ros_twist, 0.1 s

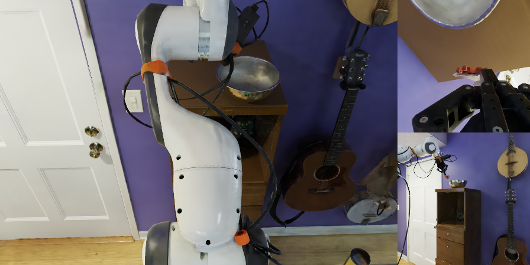R 591 21 758, 59 6 -81, -72 49 -48, 2. Camera -207 2 1199, 74 2 -68, 3 -100 0

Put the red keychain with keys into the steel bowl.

twist: {linear: {x: 0.036, y: -0.135, z: 0.001}, angular: {x: 0.33, y: -0.04, z: -0.30}}
gripper: {position: 0.000}
